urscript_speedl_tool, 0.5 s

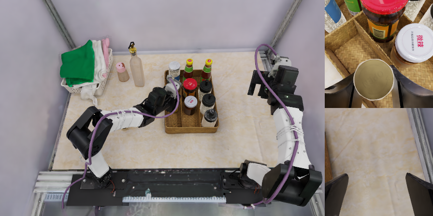R 394 726 500, 17 59 79, 98 0 -21, 87. L 30 850 530, 60 42 68, 75 0 -66, 37. Camera 952, -3 87 50, 100 4 0

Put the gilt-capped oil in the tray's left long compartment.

speedl(in_tool([0.000, 0.000, 0.000, 0.00, 0.00, 0.00]), a=5) # right
rq_move(0) # right
speedl(in_tool([0.000, 0.000, 0.001, 0.00, -0.01, 0.00]), a=5) # left
rq_move(255) # left
